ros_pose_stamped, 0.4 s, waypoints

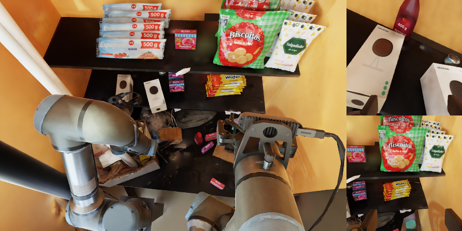R 273 -145 1024, 80 -17 -58, -13 -99 11, 88. L 580 328 498, 80 4 -60, 28 -91 32, 88. Camera 82 0 1462, 39 8 -92, 9 -99 -5
right_pose: {position: {x: 0.2729, y: -0.1450, z: 1.0236}, orientation: {x: 0.889, y: -0.034, z: 0.451, w: 0.078}}
right_gripper: {position: 0.0876}
left_pose: {position: {x: 0.5803, y: 0.3277, z: 0.4981}, orientation: {x: 0.871, y: 0.201, z: 0.442, w: 0.080}}
left_gripper: {position: 0.0876}

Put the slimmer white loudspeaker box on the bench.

left_pose: {position: {x: 0.6185, y: 0.3975, z: 0.4897}, orientation: {x: 0.931, y: 0.055, z: 0.361, w: -0.021}}
